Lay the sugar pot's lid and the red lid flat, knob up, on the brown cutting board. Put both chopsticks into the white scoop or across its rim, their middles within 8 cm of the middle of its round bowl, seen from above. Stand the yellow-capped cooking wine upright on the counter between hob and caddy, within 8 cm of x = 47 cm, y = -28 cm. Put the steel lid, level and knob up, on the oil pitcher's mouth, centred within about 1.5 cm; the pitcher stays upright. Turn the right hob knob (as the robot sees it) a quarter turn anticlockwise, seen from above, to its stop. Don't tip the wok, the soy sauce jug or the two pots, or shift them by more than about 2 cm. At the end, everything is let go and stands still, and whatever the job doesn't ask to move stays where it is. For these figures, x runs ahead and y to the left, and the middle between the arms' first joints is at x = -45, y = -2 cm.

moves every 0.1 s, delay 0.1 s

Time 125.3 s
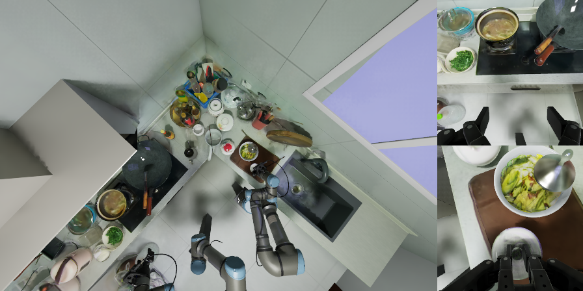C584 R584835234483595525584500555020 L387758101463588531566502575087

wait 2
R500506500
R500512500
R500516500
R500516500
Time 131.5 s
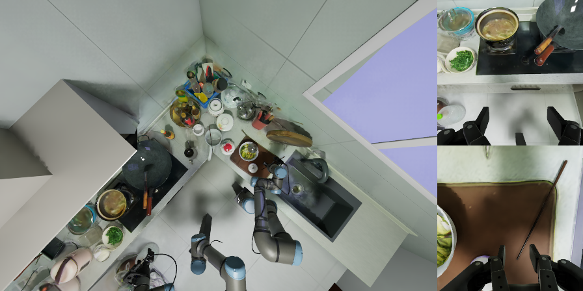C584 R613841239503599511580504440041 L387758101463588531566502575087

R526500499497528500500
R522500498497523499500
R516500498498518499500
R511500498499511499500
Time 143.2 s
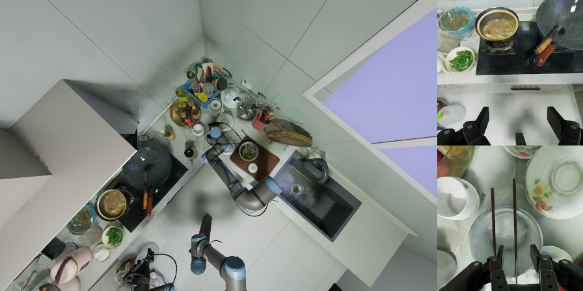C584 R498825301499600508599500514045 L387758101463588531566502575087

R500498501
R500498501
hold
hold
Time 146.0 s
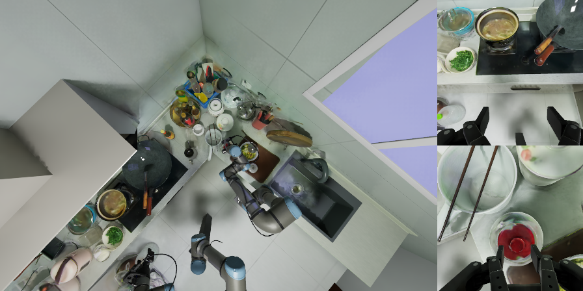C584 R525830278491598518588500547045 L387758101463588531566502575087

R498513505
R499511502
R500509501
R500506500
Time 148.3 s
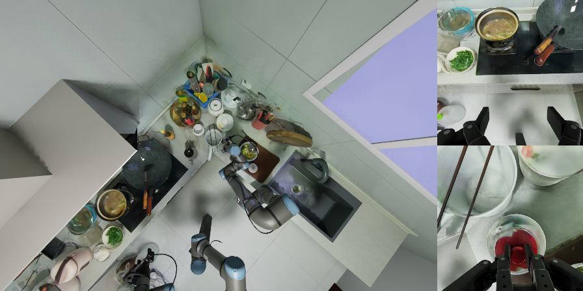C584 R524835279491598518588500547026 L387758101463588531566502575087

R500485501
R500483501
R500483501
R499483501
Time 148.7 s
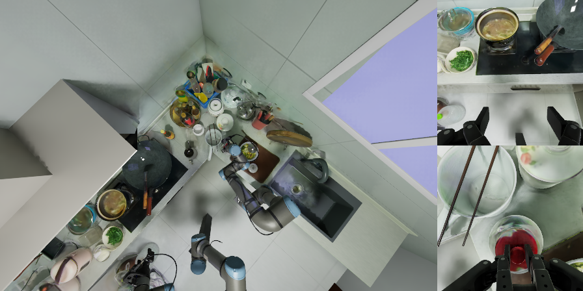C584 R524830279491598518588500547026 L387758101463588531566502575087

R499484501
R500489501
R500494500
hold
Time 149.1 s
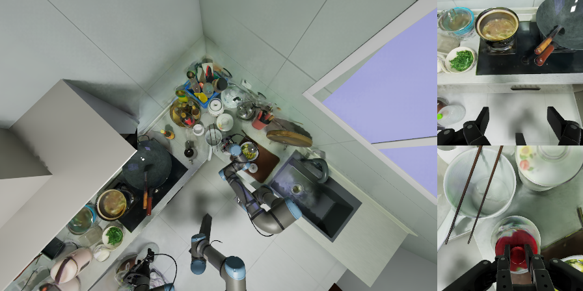C584 R524825279491598518588500547026 L387758101463588531566502575087

hold
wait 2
R508497500
R532492498500502500490
R565486492499503500490
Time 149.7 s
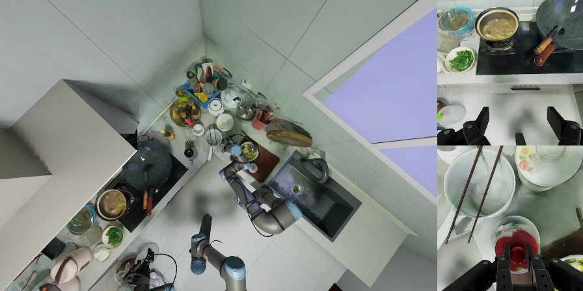C584 R526824279491598518588500547026 L387758101463588531566502575087

R595481480499505499490
R613479466499505500490
R619479451500507500490
R615482437500507500490
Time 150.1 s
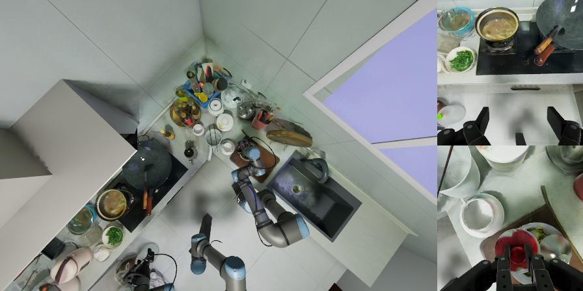C584 R560818271492598518591500542026 L387758101463588531566502575087

R602486427500507500490
R585491424500506500490
R565495429501505500490
R545498442501504500490
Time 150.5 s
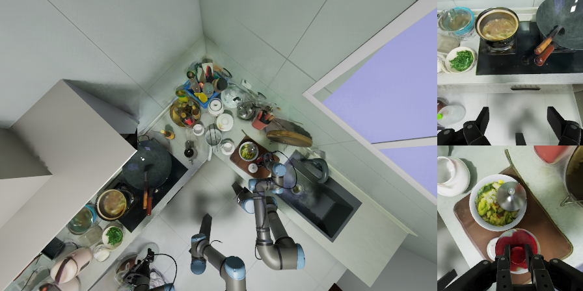C584 R596812246493598519594500534026 L387758101463588531566502575087

R525499462
R510500483
R502501495
hold
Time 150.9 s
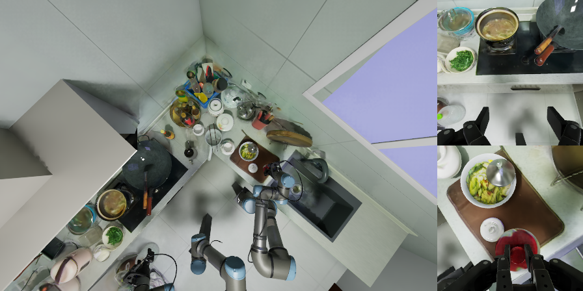C584 R605812233494598520595500531026 L387758101463588531566502575087

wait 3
R500505504
R501515515
R501531528
R500545536
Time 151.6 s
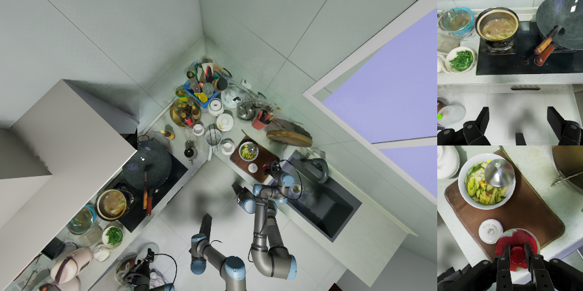C584 R605815236494598520595500531026 L387758101463588531566502575087

R499555538
R499559534
R498556527
R498547519
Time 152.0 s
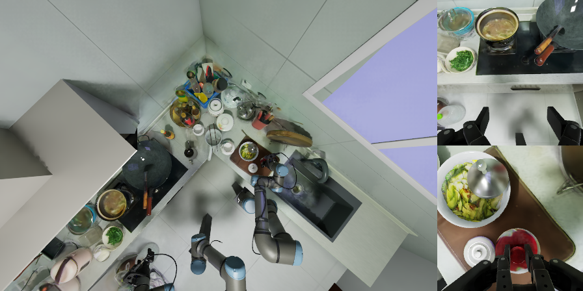C584 R605834249494598520595500531026 L387758101463588531566502575087

R498531511
R499514505
R500503501
hold
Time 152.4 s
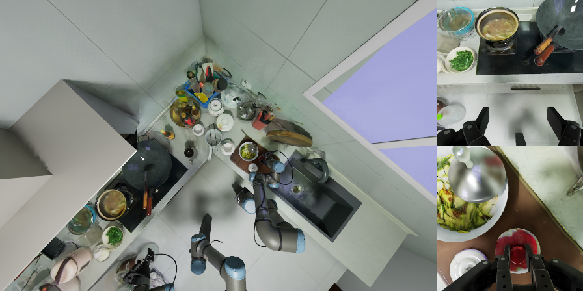C584 R604845253494598520595500531026 L387758101463588531566502575087

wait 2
R500506500
R499512500
R499516500
R498516500
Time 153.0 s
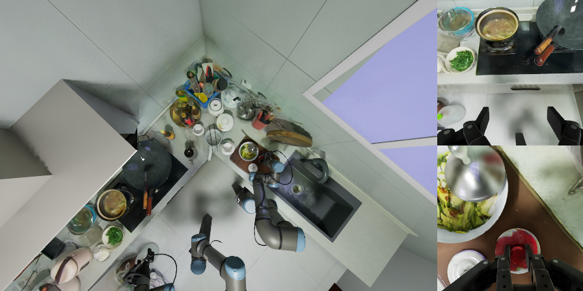C584 R604847253494598520595500531026 L387758101463588531566502575087

R499510500
R499508500
R500506500
R500508500
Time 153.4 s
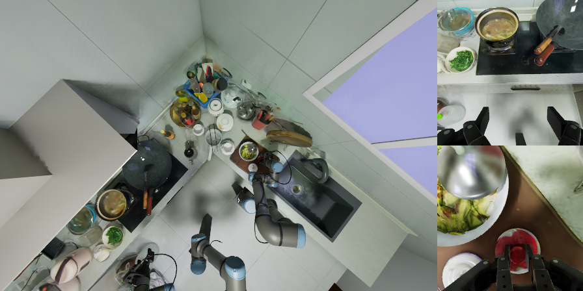C584 R604851253494598520595500531026 L387758101463588531566502575087

R500507499
R500504499
hold
R500500500500500500520
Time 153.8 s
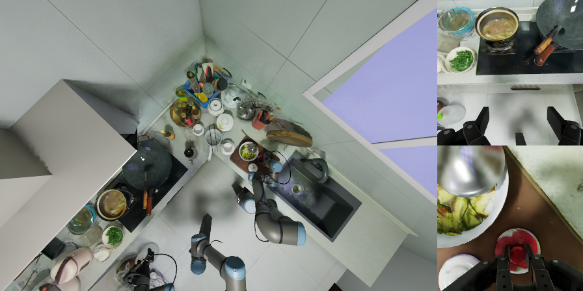C584 R604853253494598520595500531026 L387758101463588531566502575087

R500500500500500500520
R500500500500500500520
R500500500500500500514
hold
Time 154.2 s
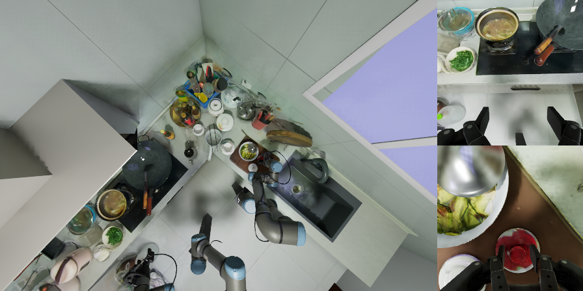C584 R604853253494598520595500531044 L387758101463588531566502575087

hold
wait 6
R500496500
R500491500
R500487501
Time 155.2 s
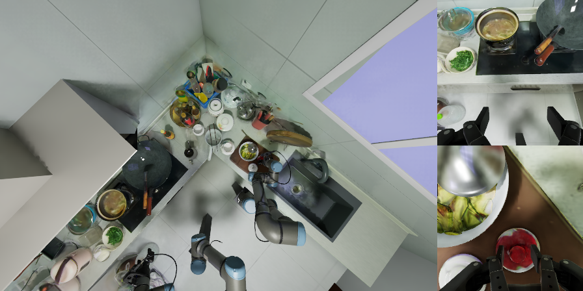C584 R604852253494598519595500531045 L387758101463588531566502575087

R500486501
R500485501
R500484501
R500484502500500500494
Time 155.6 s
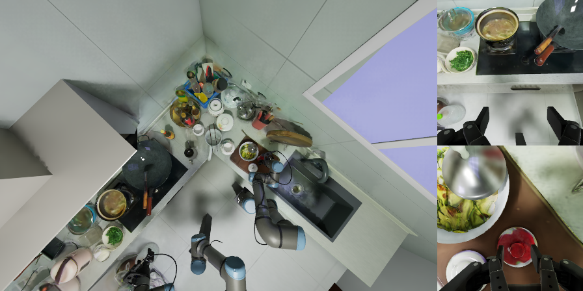C584 R604848253494598519595500531045 L387758101463588531566502575087

R500484501500500500494
R500490501500500500494
R500495501
hold
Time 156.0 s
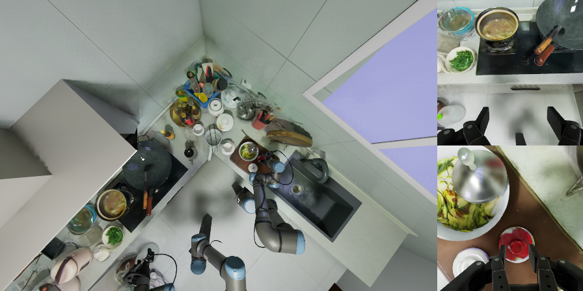C584 R604843253494598519595500531039 L387758101463588531566502575087

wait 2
R488486515
R458457541
R428428560
R429430550
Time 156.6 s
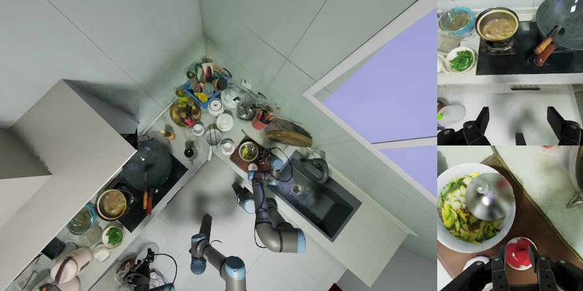C584 R595834262494598519595500531039 L387758101463588531566502575087

R460460524
R489489505
hold
hold
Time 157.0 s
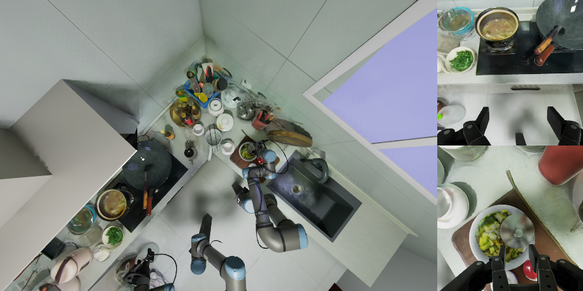C584 R581820271494598519595500531039 L387758101463588531566502575087

hold
R500504503
R500508508
R500512511
R499513511
R499513510
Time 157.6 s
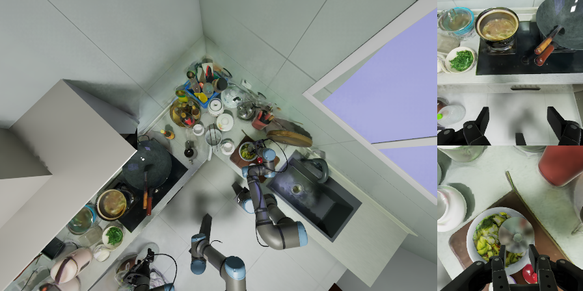C584 R581823274494598519595500531039 L387758101463588531566502575087

R499513510
R499514508
R499515506
R499513503
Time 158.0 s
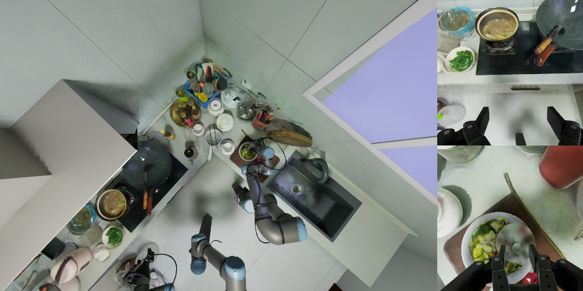C584 R581828277494598520595500531039 L387758101463588531566502575087

R499511502
R499508501
R499508501
R499505500
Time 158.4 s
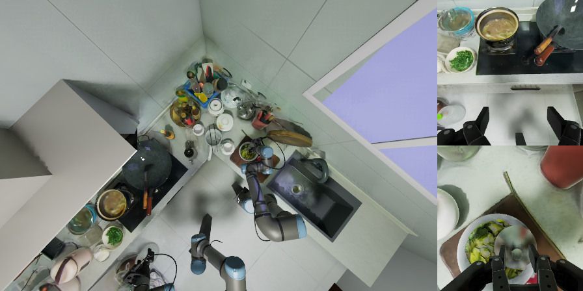C584 R581831278494598520595500531039 L387758101463588531566502575087

R499503499
R500501499500500500460
R500501499500500500460
R500500499500500500461
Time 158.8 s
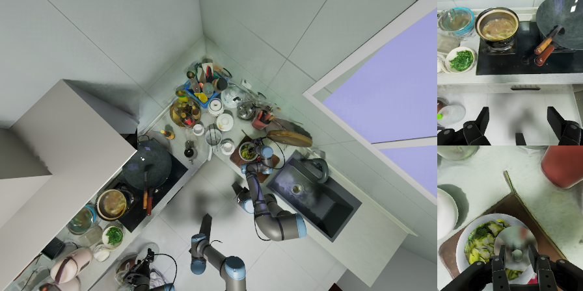C584 R581832278494598520595500531031 L387758101463588531566502575087

R500500499500500500475
R500500499500500500483
R500501500500500500483
R500500500500500500483
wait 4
R500498500
R500495500
R500491500
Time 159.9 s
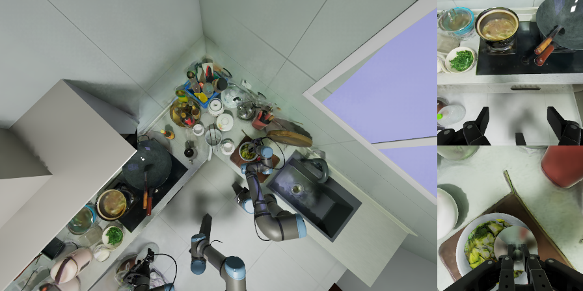C584 R581832278494598519595500531016 L387758101463588531566502575087

R499488501
R499486501
R500485502
R500484502
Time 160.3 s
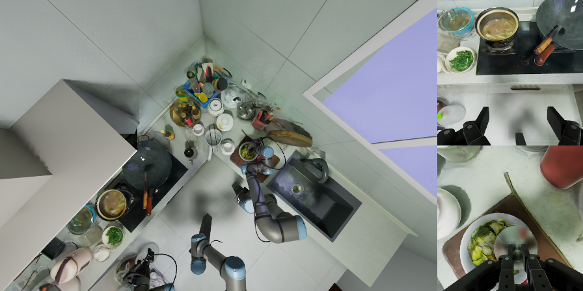C584 R580828277494598519595500531016 L387758101463588531566502575087

R500484501
R500484501
R500484501
R500489501
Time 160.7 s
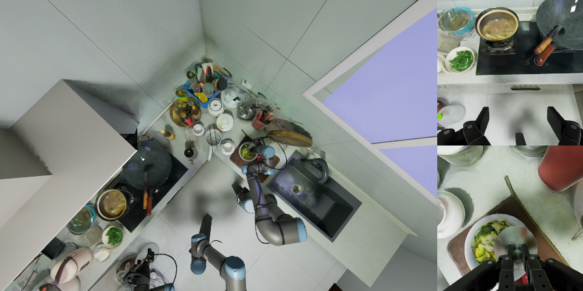C584 R580823278494598519595500531016 L387758101463588531566502575087

R500494501
hold
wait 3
R493499504
R473496512500497500490
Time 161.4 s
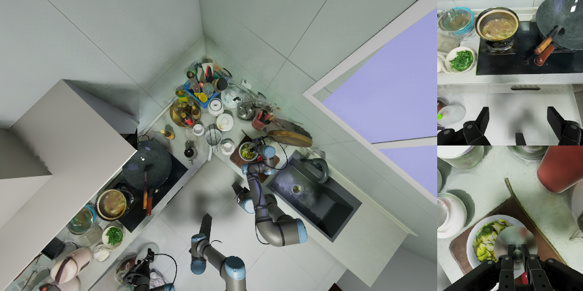C584 R580821278494598520595500531016 L387758101463588531566502575087

R442492522500492500490
R410487529500488500490
R383485527500485500490
R361483519500483500490
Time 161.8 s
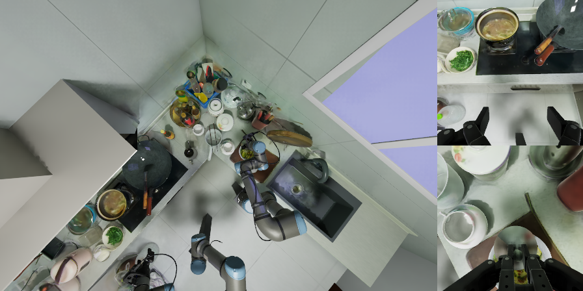C584 R557818286492598519591500541016 L387758101463588531566502575087

R346483504500481500490
R398489498500488500490
R397490485500488500490
R389491473500488500490
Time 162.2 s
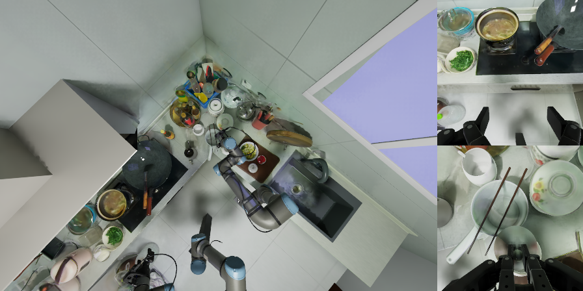C584 R512812288488598517582500558016 L387758101463588531566502575087

R399491475500489500490
R414494469500490500490
R419494464500490500490
R404492453500488500490
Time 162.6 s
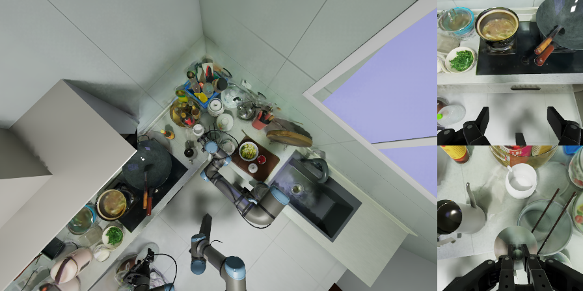C584 R477809278486598515573500568016 L387758101463588531566502575087

R442496468500493499490
R475498485
R494500497
hold
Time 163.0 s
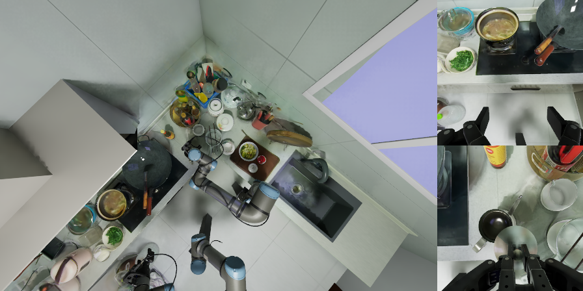C584 R457808267485598514567499575016 L387758101463588531566502575087

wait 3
R495502499
R489503499
R484504499
R483503499
R484503499
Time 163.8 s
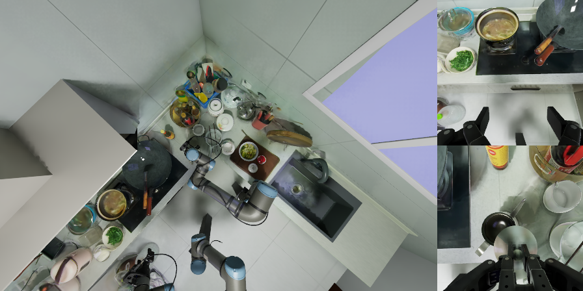C584 R453809267485598514567499574016 L387758101463588531566502575087

R484503498
R484503499
R483503499
R483504499
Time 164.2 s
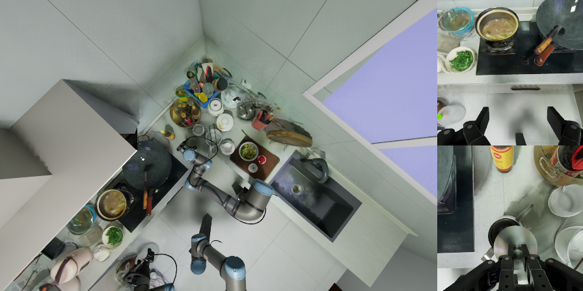C584 R447810267485598514567499574016 L387758101463588531566502575087

R484505498
R487508499
R489510499
R494511500
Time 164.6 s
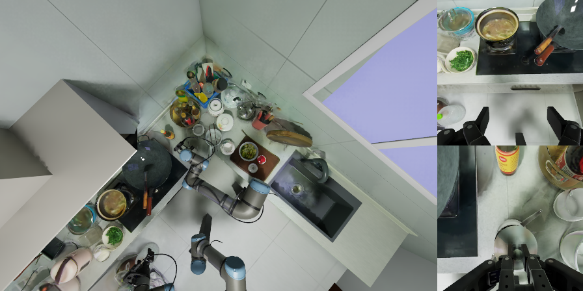C584 R442812266485598514567499574016 L387758101463588531566502575087

R497509499
R500508500
R500508500
R500505500
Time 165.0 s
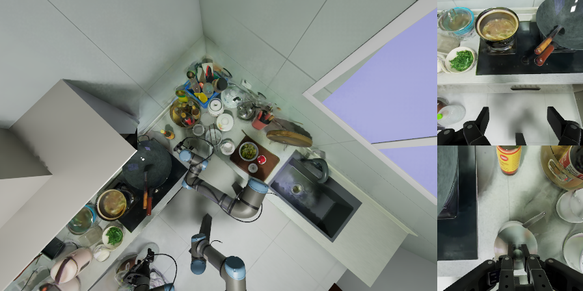C584 R441815266485598514567499574016 L387758101463588531566502575087

R501503500
R501501500500500500523
R501501499500500500523
R501501500500500500523
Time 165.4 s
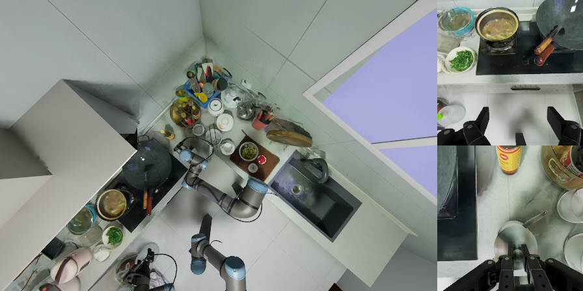C584 R441816266485598514567499574020 L387758101463588531566502575087

R500500500500500500516
R500499500500500501505
hold
hold
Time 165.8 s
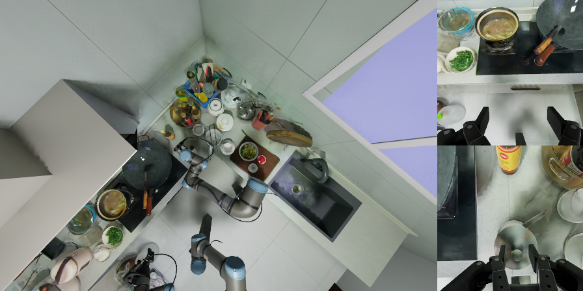C584 R441816266485598514567500574039 L387758101463588531566502575087

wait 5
R500495500
R500491500
R499487500
R499487500
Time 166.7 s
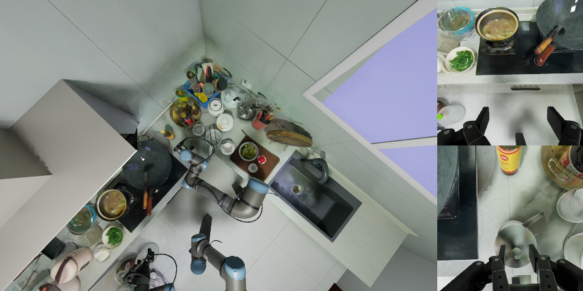C584 R441814266485598514567500574040 L387758101463588531566502575087

R499486500
R500486500
R499484500
R499484500
